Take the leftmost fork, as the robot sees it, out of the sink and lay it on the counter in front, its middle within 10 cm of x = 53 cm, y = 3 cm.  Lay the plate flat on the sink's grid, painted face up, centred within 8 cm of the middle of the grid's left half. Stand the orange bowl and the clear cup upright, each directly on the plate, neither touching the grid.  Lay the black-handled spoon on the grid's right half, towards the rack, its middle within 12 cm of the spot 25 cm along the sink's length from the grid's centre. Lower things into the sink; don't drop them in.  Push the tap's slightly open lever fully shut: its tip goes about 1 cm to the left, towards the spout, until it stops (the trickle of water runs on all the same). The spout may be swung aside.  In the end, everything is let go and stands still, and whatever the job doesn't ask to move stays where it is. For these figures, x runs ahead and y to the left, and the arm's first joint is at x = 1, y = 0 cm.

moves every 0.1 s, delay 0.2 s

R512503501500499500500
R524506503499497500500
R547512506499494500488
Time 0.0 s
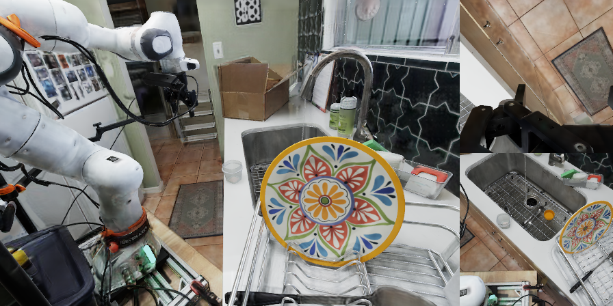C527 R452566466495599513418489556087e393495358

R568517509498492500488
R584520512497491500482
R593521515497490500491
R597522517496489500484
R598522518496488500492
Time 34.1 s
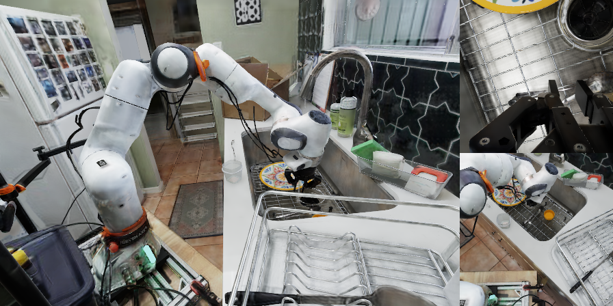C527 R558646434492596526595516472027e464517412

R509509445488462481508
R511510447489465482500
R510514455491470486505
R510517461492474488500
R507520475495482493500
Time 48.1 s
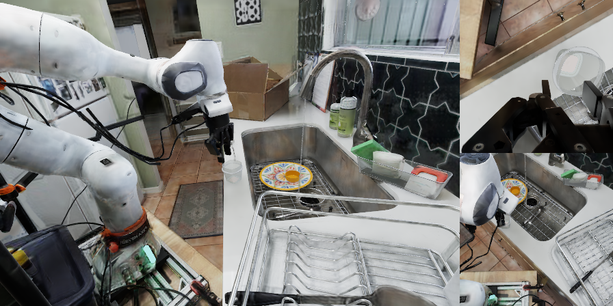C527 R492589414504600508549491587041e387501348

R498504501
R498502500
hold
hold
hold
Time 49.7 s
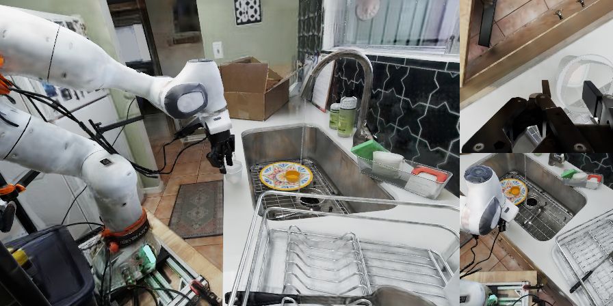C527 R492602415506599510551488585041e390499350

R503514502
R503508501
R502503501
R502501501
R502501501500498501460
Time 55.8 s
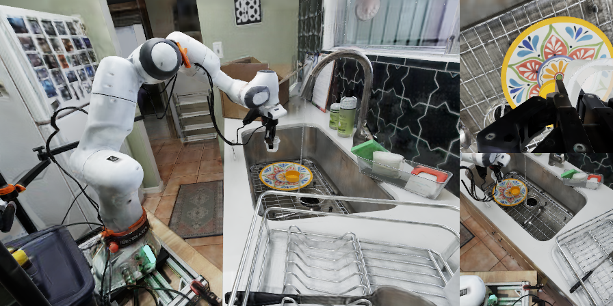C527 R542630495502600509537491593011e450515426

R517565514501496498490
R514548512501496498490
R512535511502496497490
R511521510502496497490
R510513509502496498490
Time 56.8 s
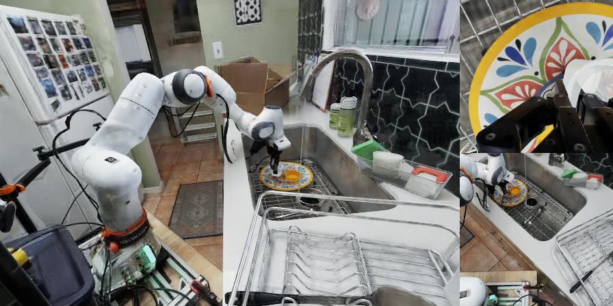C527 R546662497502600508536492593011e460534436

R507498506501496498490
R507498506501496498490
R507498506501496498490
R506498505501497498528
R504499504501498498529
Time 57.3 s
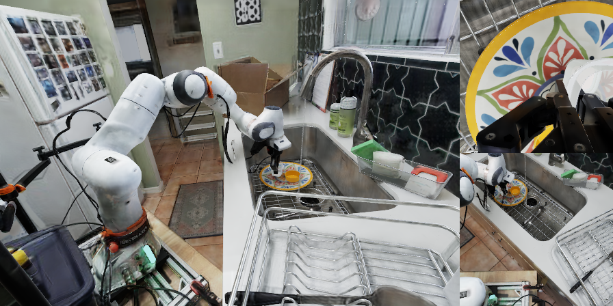C527 R547662498502600509536491593011e461535436

R502499502500499499528
R500500501500499500518
R500500500500500500508
hold
hold
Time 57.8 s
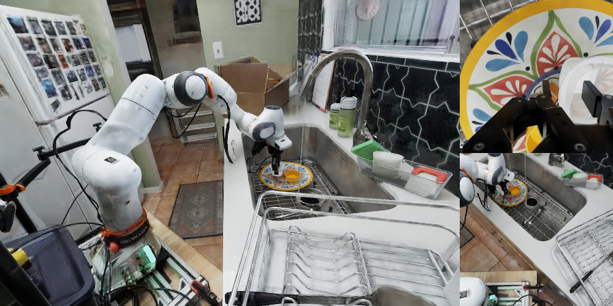C527 R548661499504599510533489594040e461535437

hold
R499487499
R499475499
R498450498
R496428496
R487411489
R479402482497500501500
R470403474496501502500
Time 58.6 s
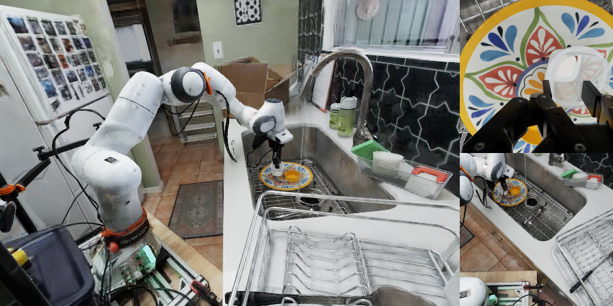C527 R550651501505599513533486593039e459531434

R462407467495501502500
R458413456495502502500
R457418448495502502500
R457426436494501503495
R457432428494500504495
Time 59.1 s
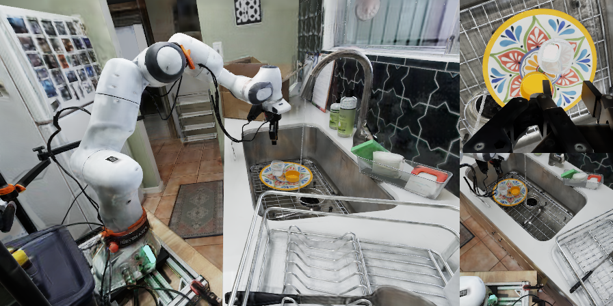C527 R546616497505599513531487594039e449513424

R458439420494500504494
R458444417494499504500
R459450414494498505500
R460453412495497505500
R464458409495496504500
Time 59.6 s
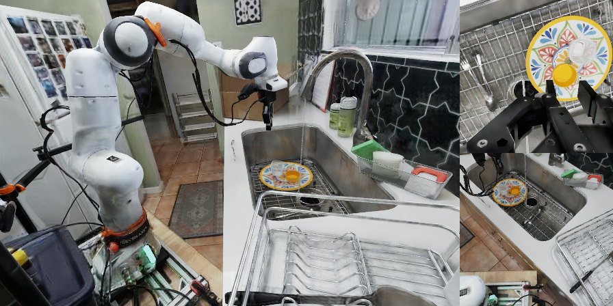C527 R537590476502600508530492595031e437498407

R468462407495496504500
R473468404495496504494
R477473404496496504494
R483480403496496504495
R486486402496496504500
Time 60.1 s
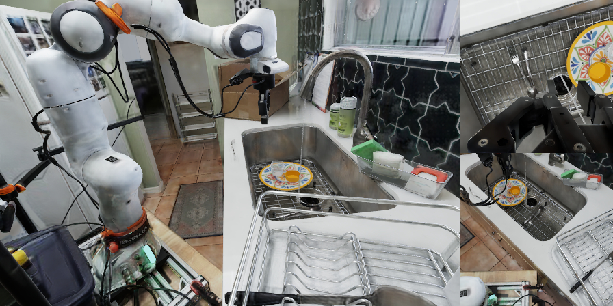C527 R530573445498600502526498597027e426491388

R490492403496496504500
R493495404496496504500
R495497405495496504500
R496498405495497503500
R497498406495497503500
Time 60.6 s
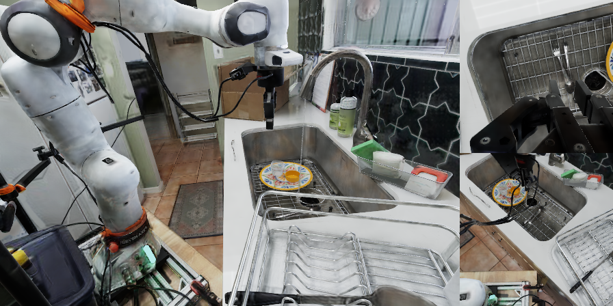C527 R530566407494600499521503598024e419490375

R498498407496497504500
R498496407496496504500
R500494407495496504500
R502493407495497504500
R504493407495497505500
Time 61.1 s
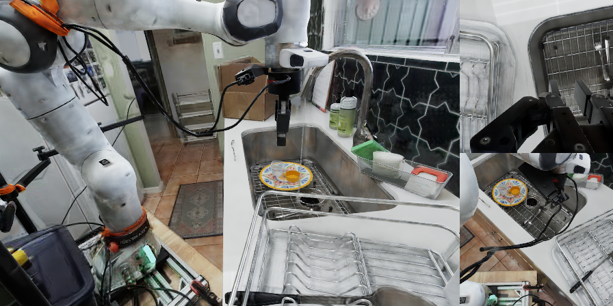C527 R531565377492600496518506598024e418490371

R505496406494497505500
R507498405493497506500
R507510408493498506500
R507520411494498506500
R508534421495499505500
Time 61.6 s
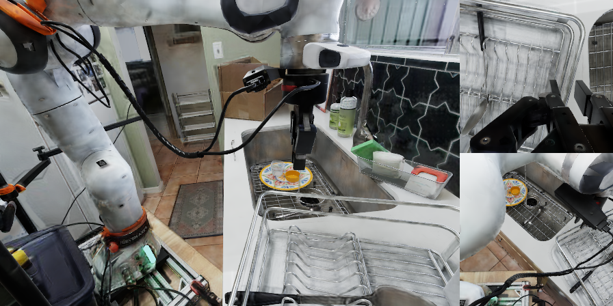C527 R533563343491599493513508599024e422491371

R508544429495499504500
R507546443496500503500
R505545455496500503500
R504536468497501502500
R502528476
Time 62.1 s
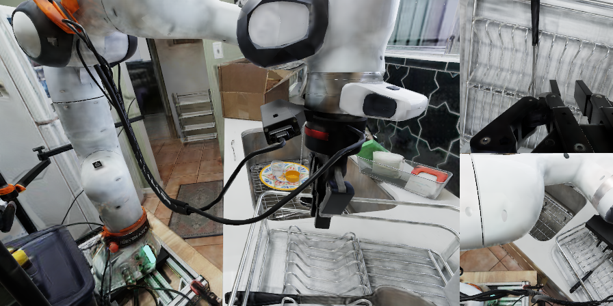C527 R534575317488599490511512599024e435493377

R500517485
R498509490
R497503494
R497501496
R497500496
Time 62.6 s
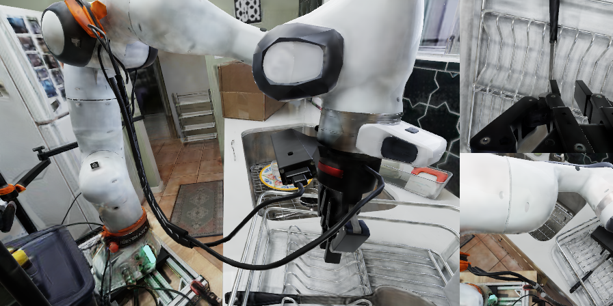C527 R535583311486598487511514598024e443496380

R497500496
R497501497
R498501499
R499501501
R499502502
R499502502
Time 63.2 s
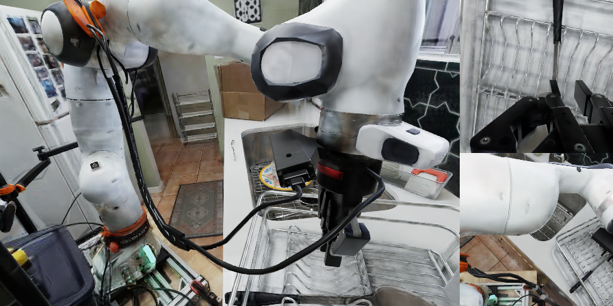C527 R535583309486598487512514598024e443496380

R499502502
R499501502
R500500502
R500499502
R500499502
R500499502
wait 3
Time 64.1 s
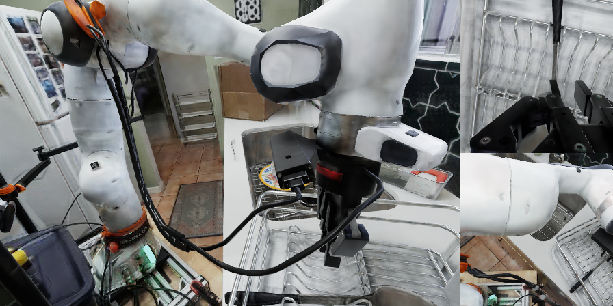C527 R535583310486598487511514598024e443496380

hold
hold
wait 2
R501509500495500501500
R502518500490499501500
R503531500483499502500
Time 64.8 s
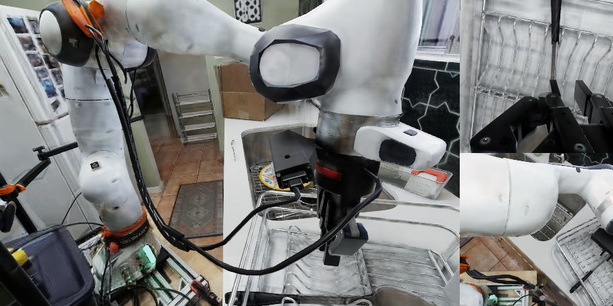C527 R535583310487598488511514598024e443496380

R502540500479500503500
R500541498483501502500
R498538492487501502500
R496529487491502501500
R496520483494502501500
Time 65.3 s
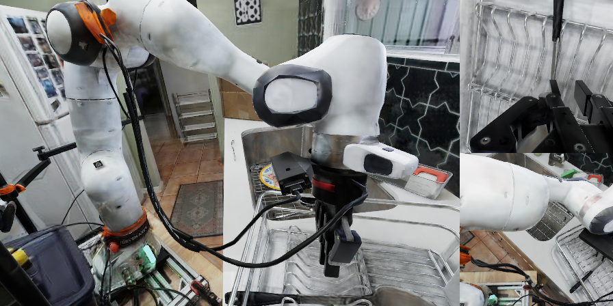C527 R536595312486595472508530595024e444496382

R497515484495502501500
R498512485496502501500
R498512485497502501500
R498513486497502501500
R499510488497502501500
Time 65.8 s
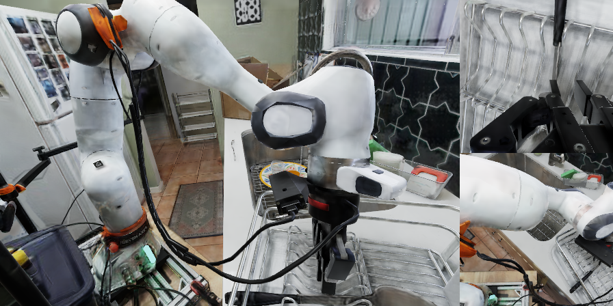C527 R535602310486594468508533594024e446497384

R500508490
R501505492
R502503492
R502503492498502500475
R502503492499502500475
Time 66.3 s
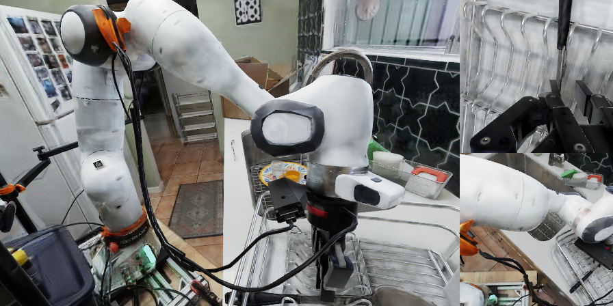C527 R534605308485593467508535593024e448498385

R502503493499502500479
R502502496499501501490
R502502499499501501495
R501502500
R500494500499501497500
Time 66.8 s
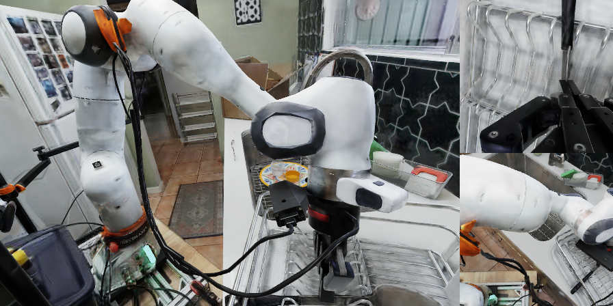C527 R534605306485593466509535593004e448498384

R500486500499501492496
R500475500498500486496
R497465501498499480496
R496459504500499476500
R496459508503498473500
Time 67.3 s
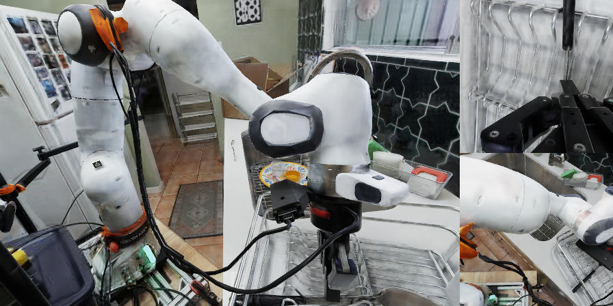C527 R536602305491592462513539591002e445497382

R505462510505497476500
R515465511505497479497
R527470510504497486497
R535474506502498491497
R529483504501499496497
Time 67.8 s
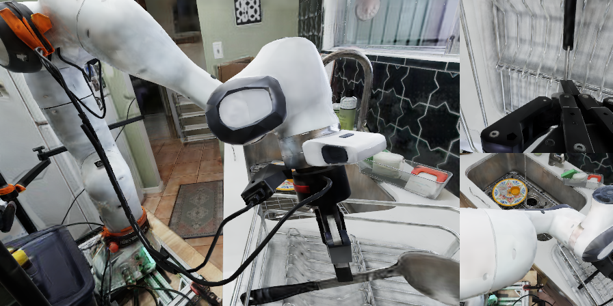C527 R541586304519590461524534591002e425491370

R529474500
R528464496497498501497
R522456495497498501497
R515453496498498502497
R507460497499498503497
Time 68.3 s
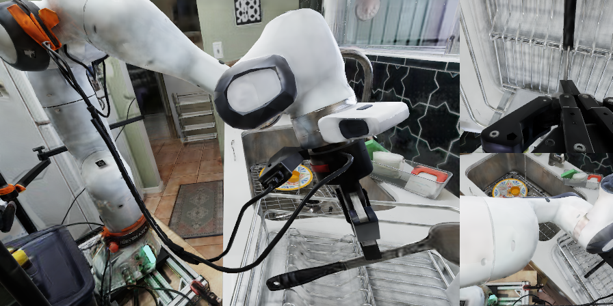C527 R550578305524590463527531591002e427491372

R502468499500498503497
R499480501500498504497
R498488503501497504497
R497493504501497503497
R497495504501497503497
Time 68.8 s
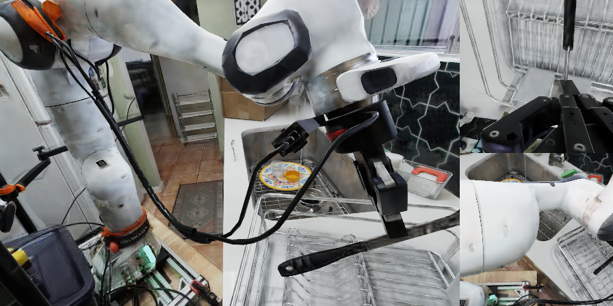C527 R554567303525589460527533590002e428492373

R497496504501497503497
R497496503501497503497
R498496503501498502497
R498496502
R498498501
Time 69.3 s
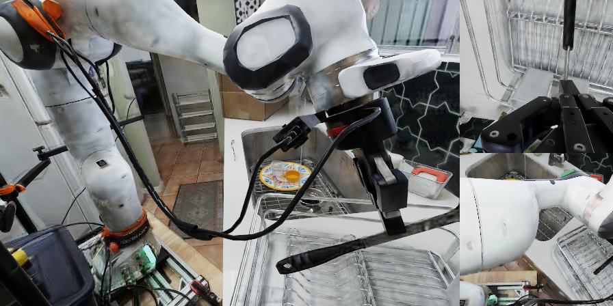C527 R553566304523589461525533591002e428492373

hold
hold
hold
hold
hold
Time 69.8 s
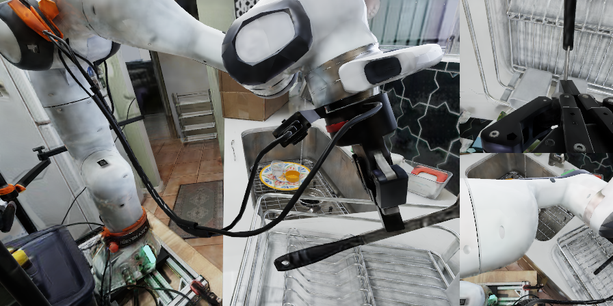C527 R553565304523590462524533591002e427492372

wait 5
R499493509500500503497
R499483518500500506497
R500471539501499510497
R502460557500498512497
R505466574500496510497
R507477583499495506497
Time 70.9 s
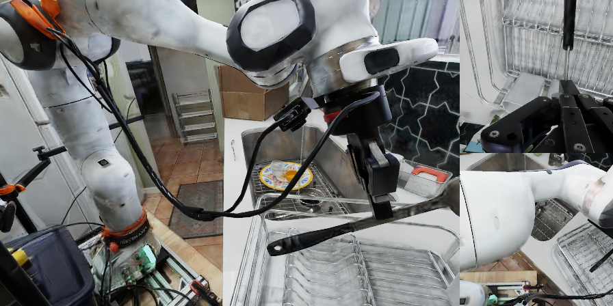C527 R552561313516592464520533592002e427491373

R507490586499495503497
R506497585499495501497
R504500585499495500497
R504503585499495500497
R503506585499495500497
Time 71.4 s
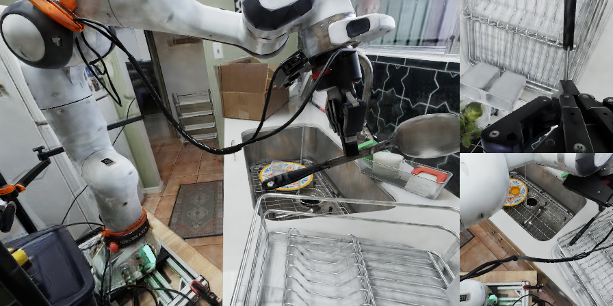C527 R556557344513593466509533594002e427491376

R503507585499495500497
R504517582498495500497
R505526580498496500497
R507547569497498501497
R509563560497499502497
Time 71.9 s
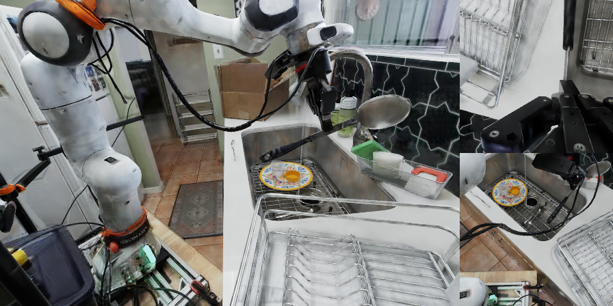C527 R558559380516593468498533594002e429491382

R511580540496501501497
R512591525495502501497
R511597511495504501497
R510598504495504501497
R509598500495505500497
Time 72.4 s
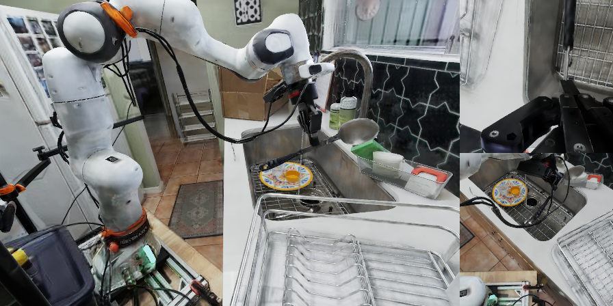C527 R559585397514592464494538592002e437495394

R510598498495505500497
R509599497496505500497
R510600497496505501497
R510601496495505504497
R510601496495505507497
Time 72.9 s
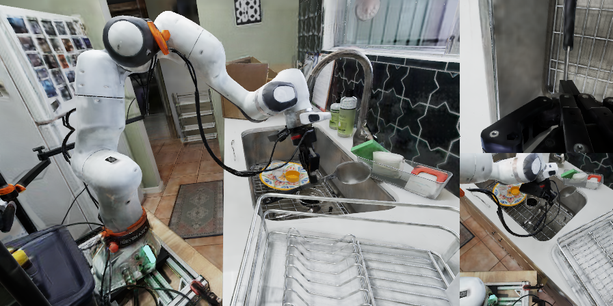C527 R560615399511590458495543590002e447502407

R513594496494504510497
R516588496494503512498
R517575495495502513497
R514564495495502514497
R512549495497502510497
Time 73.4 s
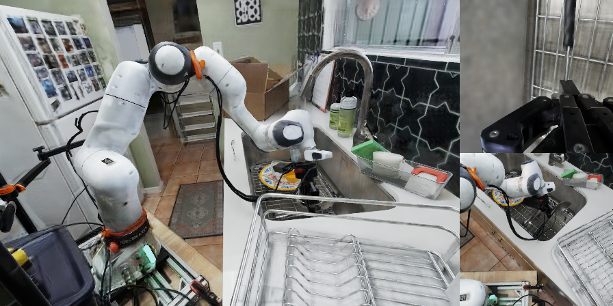C527 R560647398501587452492548587002e462519419

R510538496499502507497
R506530497500502504497
R503525497501502503497
R501519496501502503497
R500515496502502503497
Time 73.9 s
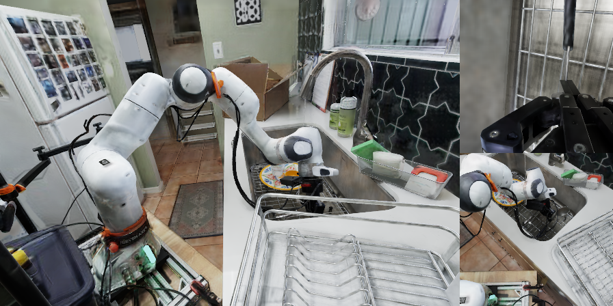C527 R563661398494585447488552585002e471533422

R500512496502502503497
R500511496502503503497
R499511496502503503527
R499512496502503503527
R499511495501502502525
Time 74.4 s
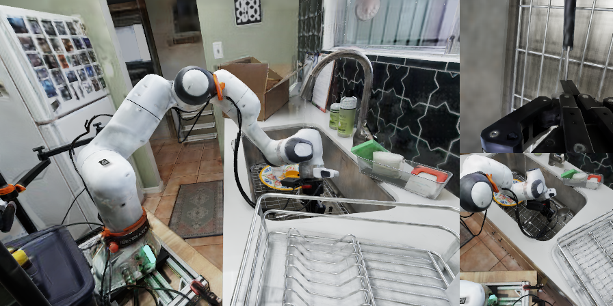C527 R563662398493585448488551585003e472535422

R500509496501501501515
R500506499500500501505
R500503502
R500500503
R499498502
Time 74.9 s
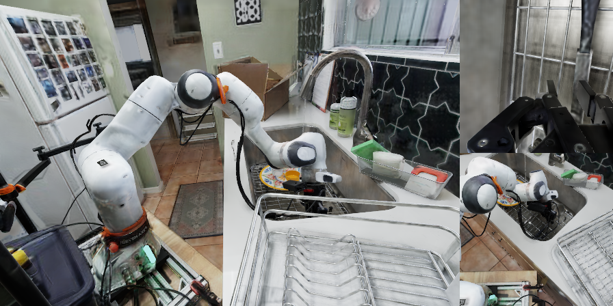C527 R563665397490585449489550586030e474536421

R499498500
R498498499
R498498499
R498498499
R498498499
R499498499
R499498499
R498487501
R498475502
R498452505502500499500
R497433508504499498500
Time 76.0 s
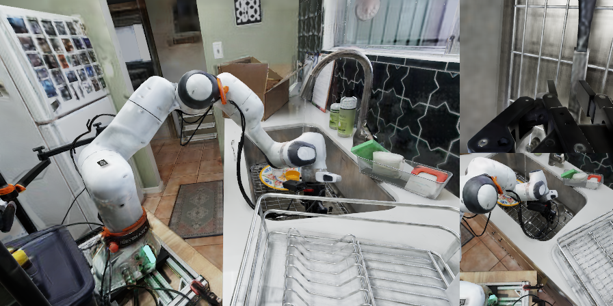C527 R563665397490585449488550586029e474535421

R495418507513497496508
R490410506520495495508
R486407503528493493510
R485408503534492492505
R490411505536491489509
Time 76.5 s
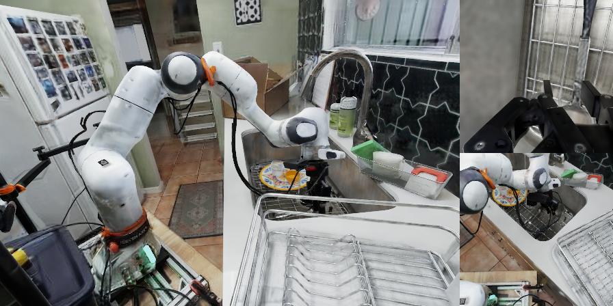C527 R566641400495590457488542590038e466522415

R496414509535490488500
R507418517530490486507
R517422523525489485500
R530429528519490484505
R540434530516490483500
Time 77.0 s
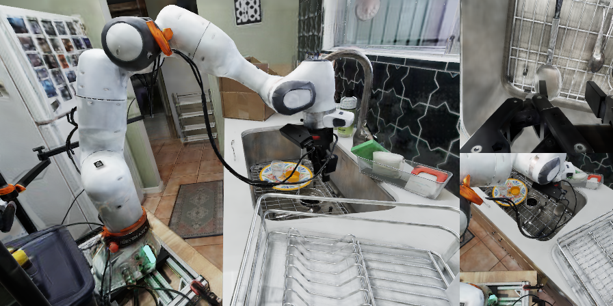C527 R567607403509600497481505598049e450501397

R549437530513491483500
R556437528511492483500
R560439528510493483500
R563441528510493483500
R567462530508494486500
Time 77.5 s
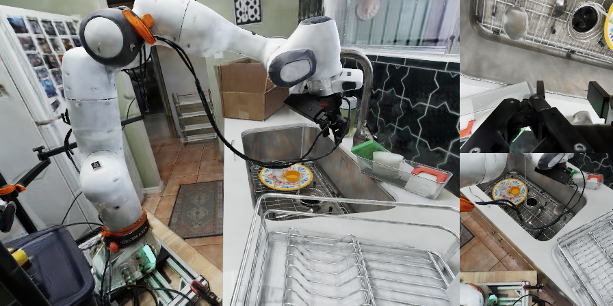C527 R581578415528594521467489594051e446498393

R570483532506495488500
R565511530503497492500
R560530527501499495500
R551538520500500497500
R543537514499501497500
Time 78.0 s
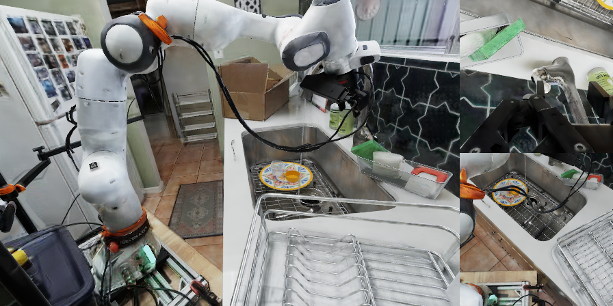C527 R596568426537587531459485590051e453502395

R535528508500501497500
R529520505500501496500
R523510501500501496500
R518504499501501497500
R515501498501501497500
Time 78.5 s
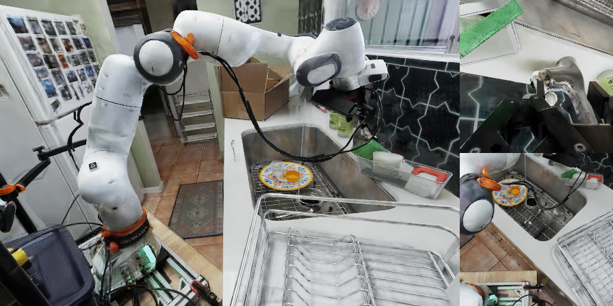C527 R606581432537588531459486590051e464511400

R513500497501501497500
R512500497
R512501498
R511502498
R508502499
